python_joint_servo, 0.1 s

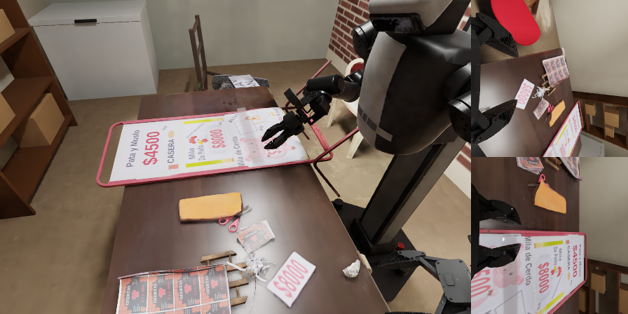R joints 22 -21 10 -147 -46 57 -46, 372 -168 132, 76 0 -65, 0 -100 0, 41. L joints 32 7 61 -140 1 45 -76, 272 449 222, 77 -29 -56, -36 -93 -1, 92. Camera 601 629 806, -10 -73 -67, -99 14 0
right.servo_j([0.391, -0.372, 0.181, -2.570, -0.807, 0.998, -0.803])
right.gripper.move(0.041)
left.servo_j([0.553, 0.125, 1.063, -2.448, 0.020, 0.779, -1.329])
left.gripper.move(0.092)

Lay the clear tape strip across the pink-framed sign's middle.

finish()
